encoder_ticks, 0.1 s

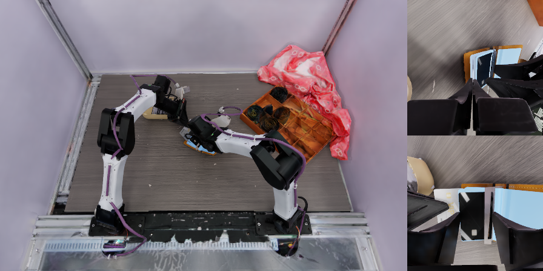R joints 46 110 68 -11 28 77, 363 -4 43, 70 5 -71, -45 -74 -50, 56. L joints -17 135 108 -47 45 0, 414 51 50, -3 -74 -68, -39 -62 69, 0. Camera -158 -29 966, 49 1 -87, -1 -100 -2
2566,3302,2819,1924,2366,2927,56,1850,3585,3276,1512,2560,2044,0

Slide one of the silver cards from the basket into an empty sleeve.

2564,3299,2813,1938,2357,2926,55,1849,3590,3283,1502,2571,2046,0
